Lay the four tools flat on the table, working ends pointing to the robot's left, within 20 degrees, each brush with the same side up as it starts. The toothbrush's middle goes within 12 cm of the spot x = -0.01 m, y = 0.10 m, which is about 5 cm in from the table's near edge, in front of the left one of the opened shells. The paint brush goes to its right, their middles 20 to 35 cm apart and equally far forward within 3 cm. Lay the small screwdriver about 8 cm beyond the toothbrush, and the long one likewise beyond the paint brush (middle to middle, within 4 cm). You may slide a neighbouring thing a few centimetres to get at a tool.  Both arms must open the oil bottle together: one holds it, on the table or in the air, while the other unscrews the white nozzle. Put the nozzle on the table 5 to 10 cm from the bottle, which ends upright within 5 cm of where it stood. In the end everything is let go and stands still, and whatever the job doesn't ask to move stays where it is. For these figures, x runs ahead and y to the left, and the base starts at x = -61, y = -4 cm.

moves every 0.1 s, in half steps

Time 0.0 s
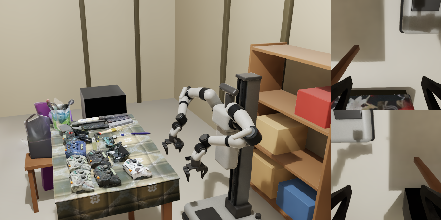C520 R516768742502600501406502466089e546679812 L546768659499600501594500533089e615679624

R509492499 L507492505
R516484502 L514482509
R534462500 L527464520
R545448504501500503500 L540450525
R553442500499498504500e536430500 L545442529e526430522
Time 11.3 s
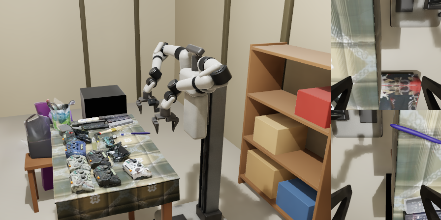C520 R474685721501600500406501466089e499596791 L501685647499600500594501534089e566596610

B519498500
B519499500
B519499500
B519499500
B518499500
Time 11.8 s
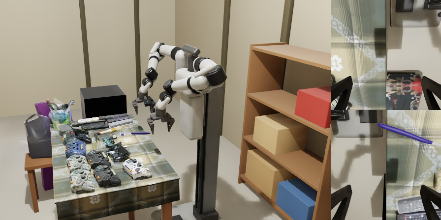C520 R468685719501600500406501466089e493596789 L495685645499600500594501534089e560596608

B518499500
B519499500
B519499500
B519499500
B519499500
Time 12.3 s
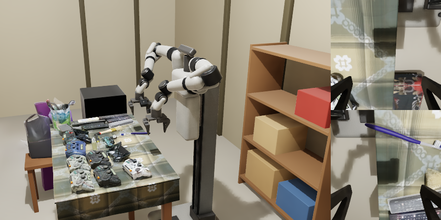C520 R462685717501600500406501466089e488596787 L489685643499600500594501534089e554596606

B519499500
B519499500
B519499500
B519499500
B519498500
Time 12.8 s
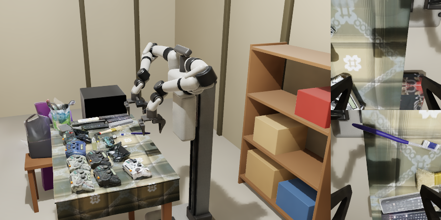C520 R456685715501600500406501466089e482596785 L483685641499600500594501534089e548596604

B519498500
B519498500
B519499500
B519499500
B519499500
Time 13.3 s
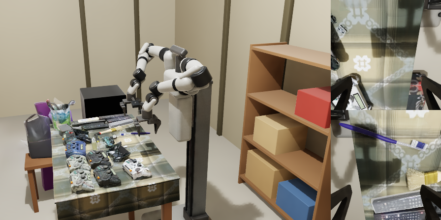C520 R450685713501600500406501466089e476596783 L477685639499600500594501534089e542596602

B519499500
B519499500
B519499500
B519499500
B519499500
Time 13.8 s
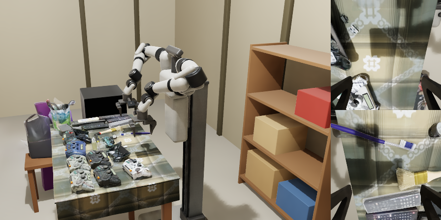C520 R444685711501600500406501466089e470596781 L471685637499600500594501534089e536596600

B519499500
B519499500
B519499500
B514499500
B509499500
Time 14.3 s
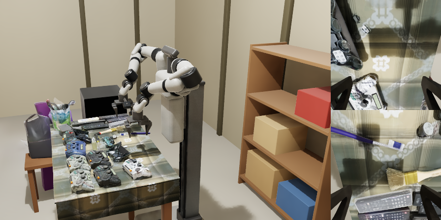C520 R438685709501600500406501466089e464596779 L466685634499600500594501534089e531596598

hold
hold
hold
hold
R497500501500492500500 L498500510500508500500
R496502500500484500500 L499502521500516500500
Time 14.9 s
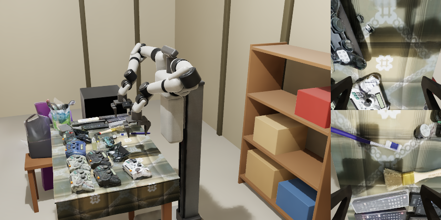C520 R437686708500600500408500462089e464596778 L465685635499600499595501531089e529596598

R489506507502466501500 L500508547501536498500
R483510511502454501500e530474500 L497510567501550498500e457480514
R476512514502444501500e530474498 L492510586500564500495e438474518
R466508511499434504500 L486508591499572502495
R469510510499430502487 L487510598499576502481
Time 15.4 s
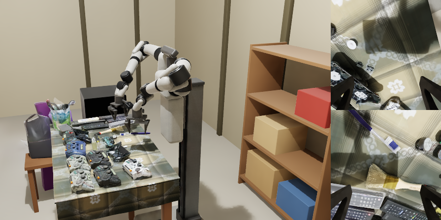C520 R432689708499600498438498422086e468592778 L464689654499600501598501481080e516594601

R475518516503432499487 L494516596498574499484
R475520516503432499484 L494516596498574499476e402486541
R479520511503430499491 L496516597499576497485e400486551
R475518506500430500485 L492514597498576499477
R475518506498430499490 L494516598498576499485
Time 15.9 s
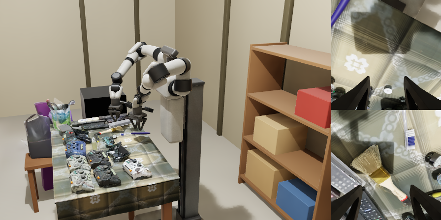C520 R425693712500600500497500400059e463594776 L462694679500600500565500424039e493594610

R475520506498430499493 L493516600500576500487
R475520506500430500500 L495518600500574500500
R480518503501438498500 L497516589498566499500
R484516503499446497500 L499512578498558499500
R491512501499462497500 L501510556501540498500
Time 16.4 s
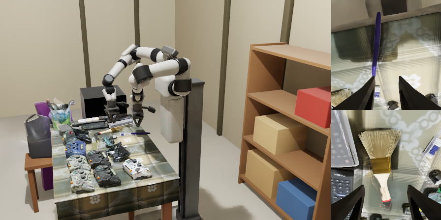C520 R419697714499600499549499413055e455597771 L461698700500600500513500401030e475598624

R496508500501476498500 L501506537501526498500
R501504498499488497500 L501502515498512499500
L498498506
hold
hold
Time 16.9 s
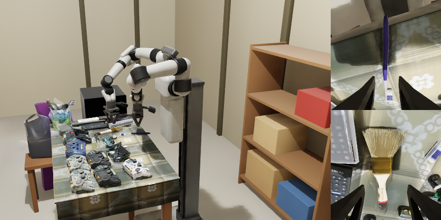C520 R419698714500600499556499417055e453598770 L461699703501600500505500400030e472600627

L498498499
L498498499
hold
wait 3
R499502502 L499502502
R499508504 L499508502
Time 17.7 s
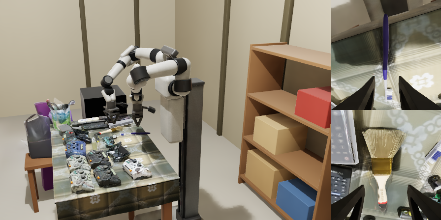C520 R419699714501600498556498417055e452599770 L460699703500600500505500400030e471601628

R498522506 L503522503502502501500
R497534508501502503500 L503534503
R500548504 L506548500
R502554501 L503552503
R508554503 L506548502
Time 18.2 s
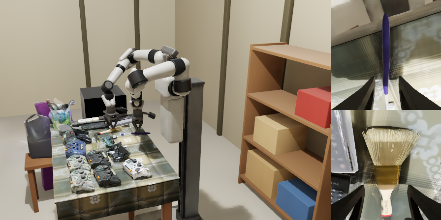C520 R417708715499600499556500417055e450603770 L460709703500600500504500400030e468606630

R508546501 L505540504
R505528498 L503526503
R505516498 L504516501
R503506499 L501506503
R502504501
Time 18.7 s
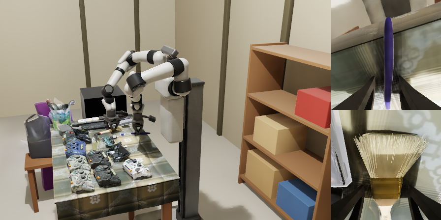C520 R418713715499600499556499417055e448606769 L461714704500600500503500400030e466610631

R504502501501500498465 L501500498500500500470
R504502501501500498465 L503500499500500500470
R504502500500500500479 L503502499500500500485
R504502500500500500486 L503500499500500500494
R506490500501500498486 L503492499500500500493
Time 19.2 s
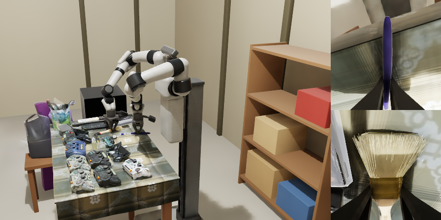C520 R417713715499600499556499417035e448606769 L461714704500600500504500400008e467609631

R504480501501500498486 L503482499500500500493
R502456501 L501462498
R498434499 L499446497
R494440498 L495452496
R494456500 L500468494
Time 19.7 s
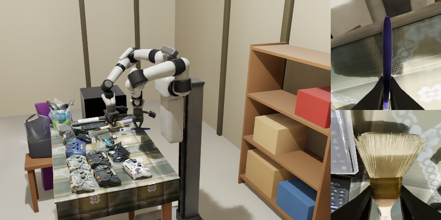C520 R419704716501600499556499417035e451602770 L461706704500600501504501400008e468605630

R498476499 L502482494
R498486499 L501488498
R499490497 L501494496
R499492497 L501494498
R499492497 L501494498
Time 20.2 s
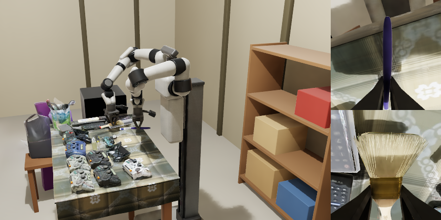C520 R419703716501600499556499417035e451601770 L461705704500600500504500400008e469604629

R499490497 L500494500
R498492499 L501496498
R498494499
R498496499
R498496499
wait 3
R512498496499512502490 L506498485500488500493
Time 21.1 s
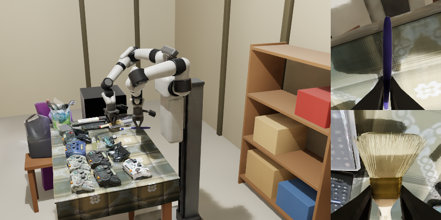C520 R419702715500600499555499416035e452600771 L461704704500600500505500400008e470603628

R525498490499526502490 L511498466500474500493
R553500483500552500490 L518500428500444500493
R576504483501574498490 L529502398500422500493
R590500480501584498490 L535502381500410500493
R587498479500588500490 L532500379501406503493
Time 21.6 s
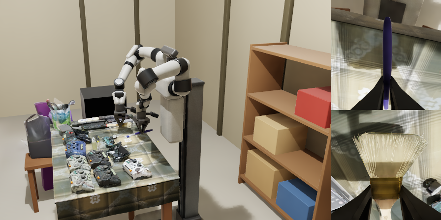C520 R434702709499600499500499400035e459598776 L468704683500600500559500419008e484601613

R589498477501590498490 L533500376499404502493
R591500478501590498490 L535500376500404500493
R591508478501588498490 L538502380502404501493
R596516476500588496490 L540506378500404500493
R579534476498582495490 L536522402501408498493
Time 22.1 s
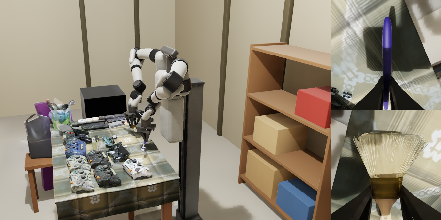C520 R455703704499600500425499434035e456604774 L476704653498600500600502491008e511602598

R556546482501574498490 L527536427501410498493
R534550489501554498490 L519544466501436498493e507564475
R532552499502536494490 L523548489502458494493e487560484
R519538507502520494490e491554495 L511534498501480498493
R513524505501506496490e493498489 L505520498498494499493
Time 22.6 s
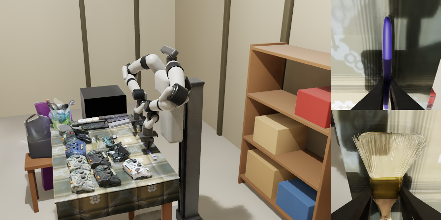C520 R461712702501600500406501466035e444628768 L478712646498600501594502533008e516614593

R496506505 L507510498
R494502500 L503506497e490494503
R497502503500500500514 L504504495498500499514e490486505
R497502503500500500514 L500502494497500501514
R500504506502500501511 L495500496499500502512
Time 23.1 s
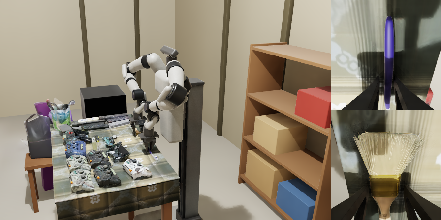C520 R461712701500600499406500465046e444625767 L479713646499600500594501534019e514614593

R501506509
R500502504e496492494
Re496490494
R496498499
R497498497
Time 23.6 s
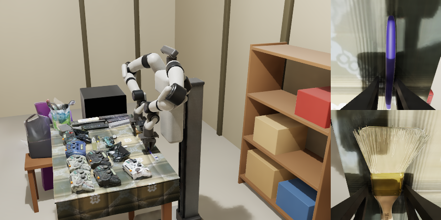C520 R461713702500600500406500466046e443624767 L479714646499600500594501534020e514614593

hold
hold
hold
hold
hold
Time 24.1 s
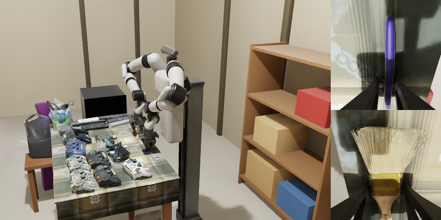C520 R460713702500600500406500466046e443623767 L479714646499600500594500534020e515613593

R502486501 L500484500
R500472500 L500468500
R492448497 L489444494
R486430497e511418498 L481432487497498501500e527424519
R454432487500500506500e512406490 L450436469495498507500e521424523
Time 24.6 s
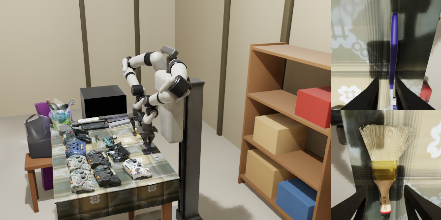C520 R460705702501600501406501466046e444616767 L478705645500600500594500534020e517605595

R427440477498500512500 L425446455494498511500
R403468473498502510494 L398470437494498511500
R386484462496504511494 L383486431495498513500
R375494462496504511491e489470466 L381496428496498511500
R387496458497500508495e486478463 L384498438497498509500
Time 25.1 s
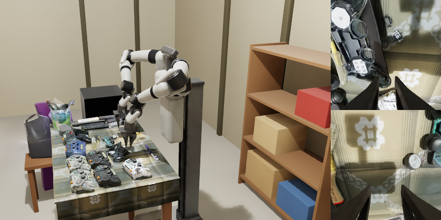C520 R433698694492600498405492468037e444604762 L449698628489599495593512536020e514599598

R380492460498500510495 L397500445497498508500
R387496458497500509500 L412506455498500506500
R399496463497502508500 L442504472
R414498466496502505500 L461502484
R444500473 L484502498
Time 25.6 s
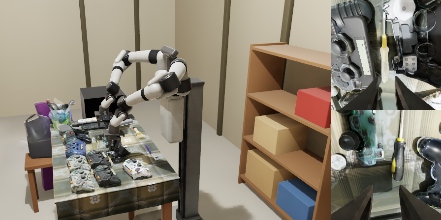C520 R406698686484599496406483470034e440604754 L432698618486599493592516536020e507601598

R467502486499500502500 L494502498
R489500490
R498500493
hold
hold
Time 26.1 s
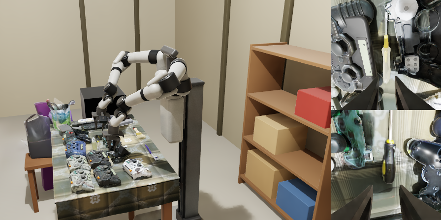C520 R403698685483598496406483470034e439605752 L432698618486599494592516536020e506601598

hold
hold
hold
hold
hold
R494502498500500494500 L491500514501500498496
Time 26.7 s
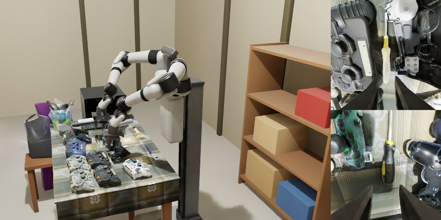C520 R403698684483598496406483470034e439605752 L432699618486599494592516536020e506602598

R487504495502500490500 L483504523502500494500
R482518491504502482500 L474520535507500488500
R486532486506502477500 L475534538509500482500
R493548489505500481500 L486550527506500483500
R503556492503498486500 L496558516504502489500
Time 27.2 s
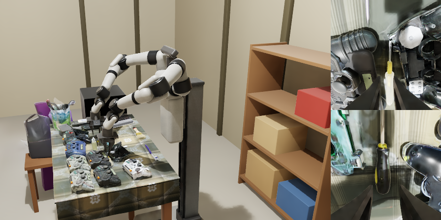C520 R399706683498600500404499472034e436609746 L426706625496600499593504536016e495608600

R508552495501500492500 L502554505502500494500
R505544498 L504544501
R503526497 L502528501
R499514497 L500516500
R499504497 L500506500
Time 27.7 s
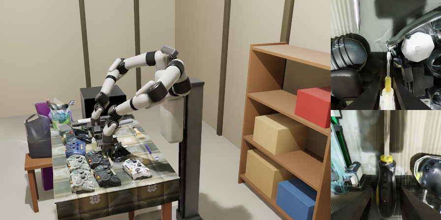C520 R400713683502600501404502472034e434614744 L426713625498600500593502536016e492613600

hold
R499500497499498502475 L498500499497500501484
R499500497499498502475 L498500499497500501484
R499502497499498502487 L498502499500500500495
R500500500499500502487 L501502496500500500495
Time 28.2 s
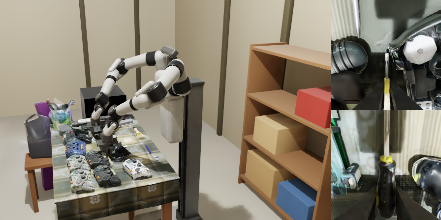C520 R400714683501600500404501472023e434614744 L426713626497600500593503536006e492613600

R499488504500500500487 L503492497498500499495
R498476510 L503484499
R498450510 L503464499
R499426508 L502444501
R499430504 L500432496
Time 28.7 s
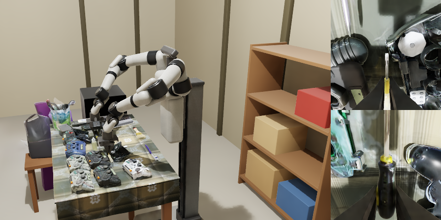C520 R399705684501600500404501471023e435609746 L426708626498600499594502535006e494610600

R500448504 L500434496
R503472503 L501450498
R506486502 L498462499
R506494502 L500478500
R506494500 L500486500
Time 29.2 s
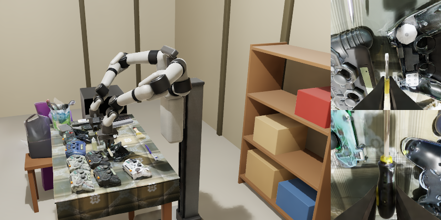C520 R399701685500600500404500471023e437606747 L427700625498600499594503535006e496604601

R506496500 L499490502
R506496500 L499492502
R504496501 L499492502
R501496503 L500496500
hold
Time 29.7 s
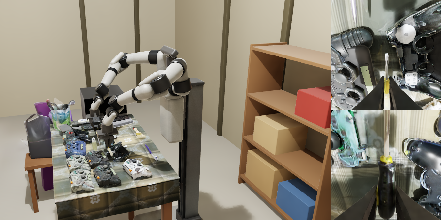C520 R399700685501600500404501471023e437605748 L427699626498600499594502535006e497603601

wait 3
R505498504 L506498500500512500495
R511498510 L513498500500524500495
R518498521 L525498501500552500495
R522498532501498503490 L537500503500572500495
R528500540 L545498500500580500495
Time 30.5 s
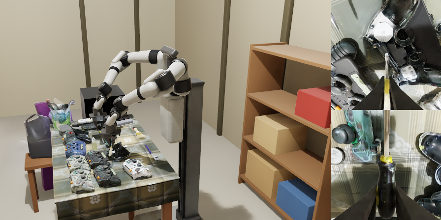C520 R405700689502600500405502470023e439604752 L432699627498600501600503495006e503599600

R529498538 L543496499497582501495
R529498538 L546496498497584501495
R530498541499498502490 L546498502500586500495
R530498541 L543500499498584499495
R529498538 L540500496497584501495
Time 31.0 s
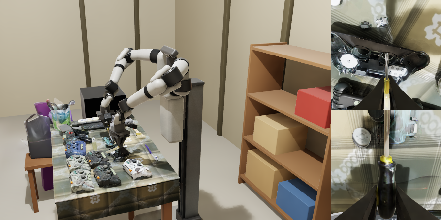C520 R414700699502600501405502470023e445600760 L444699628498600502567502425006e510595600

R527498536 L543500499499584502495e510500495
R529498536499498504490 L545500500500584500495e508502495
R527496536 L544500503500584500495
R528496534499496504490 L549504512501586496495
R525496535 L548502514501586496495
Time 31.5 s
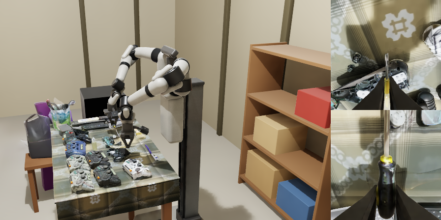C520 R422700709502600501405502468023e453596767 L454698626498600500495500400006e512595600

R527498536 L546502508501586498495
R527498536 L548508509501586496495
R528500534497496503490 L545514506500584496495
R523512530 L540526508500582496495
R518522526 L540538508500582494495
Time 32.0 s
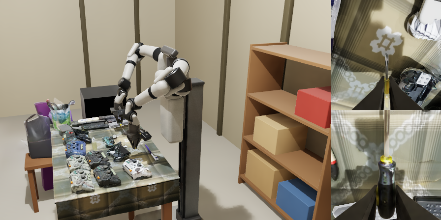C520 R430702718501600501406501467023e460595774 L463701627499600500426499432006e512596600

R513536516 L527546508500566496495
R512548509 L517546511499552497495
R509552505 L497538497497530501495e441472540
R502548505 L487530495495514502495
R499532502 L492522499
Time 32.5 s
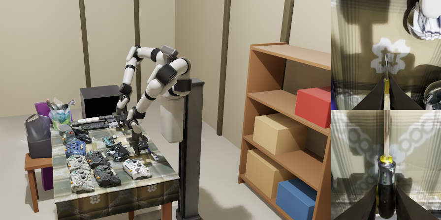C520 R432711719500600500406500467023e457599773 L465712628499600499409499458006e503594605

R497520501 L504516501
R494508500 L507510498e482490515
R494504500 L506506500e483486517
R494502498499498502514 L503500499499502497521
R494502500499498502514 L503500499501502498521
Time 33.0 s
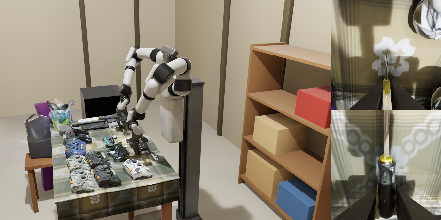C520 R432712719501600500406501467028e456600773 L465714629500600500409500458017e500593607

R494502500499498502512 L504500495501500498516
R496502500 L506500496e492490510
L503500497e492490510
hold
hold
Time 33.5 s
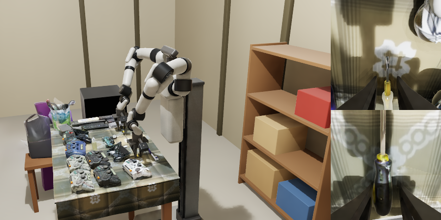C520 R432713719500600500406500466035e456600773 L466714628501600500409501458025e500592608

hold
R500490500 L500486500500496500500
R500480500 L500472500500494500500
R502456501 L497442501499486502500
R504434500 L500418500498476499500
R501424485492500497500 L475408506499466502500e543454516
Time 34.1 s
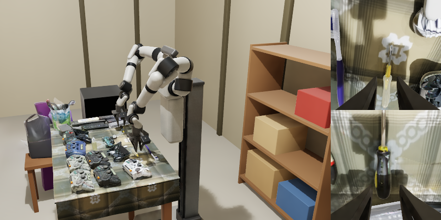C520 R432705719501600499406500466035e461596775 L466702629501600500415501447025e505586609

R501424475485500494500 L455412511499460502500
R500438453470500489500 L432436522499460502505
R493448431456500486500 L412458525499458502505
R494464423446502480507 L395474531497460501506e429522508
R494478425441502474507 L397488541501460498500e417532512
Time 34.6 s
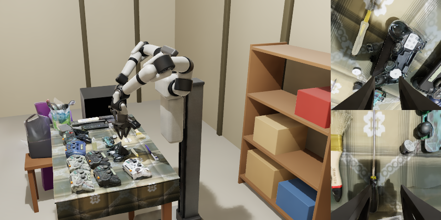C520 R431692703513592464407499464039e467594779 L443688635498600500442499419031e499585613

R497480420439502473508 L397492543501460496505
R494480417439502475505 L396492540501460496500
R495480415437502475507 L389490546501464498500
R496480413437500475505 L390494549501468498500
R503482412438500473506 L402500545501476498500
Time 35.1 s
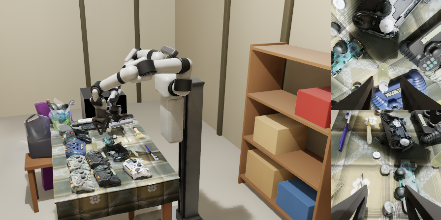C520 R429685681529553420406499465049e457606777 L415685643499600500473500404034e479592624

R505486410438500473500 L416504542501484498500
R515494412438500473500 L446504531501492498500
R526498413437500475500 L465504525
R531500422443498477500 L486504514
R530502430451498478500 L496504505
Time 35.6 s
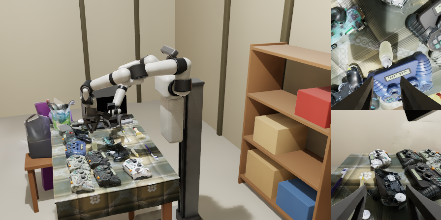C520 R432683660534499406406499466051e445632769 L404685648500600500479500402034e469598633

R522500451466498483500 L502502505
R518498468476498489500
R506496485489500496500 L502500505
R498496495 L502500505
R496494500
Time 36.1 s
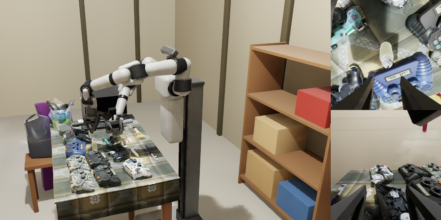C520 R435684655534483407406501466051e443644765 L404685648500600500479500402034e469598633

R496494500
R496492499
R498494499
R498496499
hold
